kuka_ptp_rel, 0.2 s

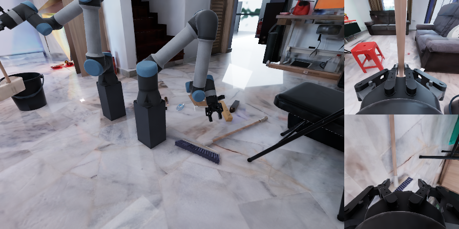R joints -222 -39 133 -193 -129 -30, 300 -552 163, -34 -54 -77, -15 -78 61, 85. L joints -50 -96 123 -165 -45 -31, -559 435 672, -88 -5 -47, -5 100 -1, 16. Camera -615 -1039 770, 62 60 -49, 69 -72 0

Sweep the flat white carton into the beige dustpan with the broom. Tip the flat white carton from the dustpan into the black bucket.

R: GRIP(84.6)
L: PTP_REL {A1 2.78, A2 4.49, A3 -5.56, A4 -2.95, A5 -13.13, A6 8.28}
L: GRIP(0.3)
